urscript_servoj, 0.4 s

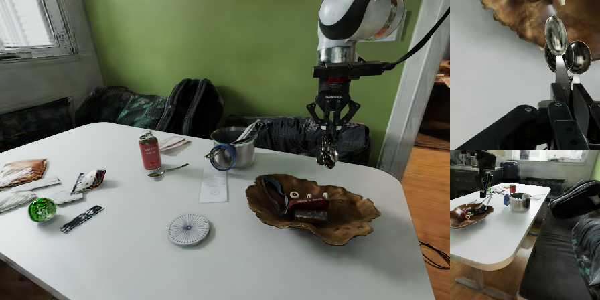R joints 1 14 -7 -120 11 125 41, 527 -23 179, -17 14 -97, 81 59 -5, 13. Camera 243 572 430, 71 -56 -43, -64 -77 -4
servoj([0.0228, 0.2507, -0.1188, -2.1021, 0.1958, 2.1783, 0.7121])
rq_move(216)

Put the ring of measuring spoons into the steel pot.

servoj([0.0245, 0.2789, -0.1197, -2.0447, 0.2274, 2.1800, 0.8305])
rq_move(255)
